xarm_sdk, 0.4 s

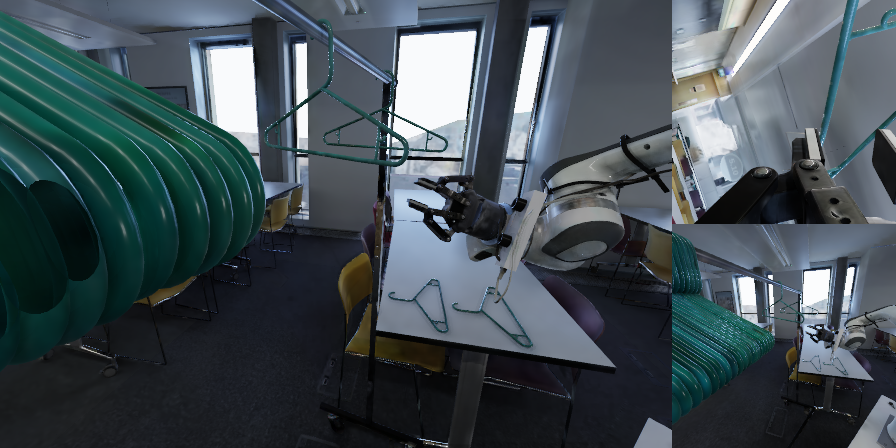R 493 237 581, 48 80 35, 0 -41 91, 34. Camera 138 657 681, 79 -54 -29, -56 -83 1
arm.set_servo_cartesian([493.0, 236.9, 581.2, 68.9, -11.5, 153.3])
arm.set_gripper_position(327)

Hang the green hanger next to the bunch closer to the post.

arm.set_servo_cartesian([497.1, 265.0, 607.0, 63.2, -14.0, 158.5])
arm.set_gripper_position(330)
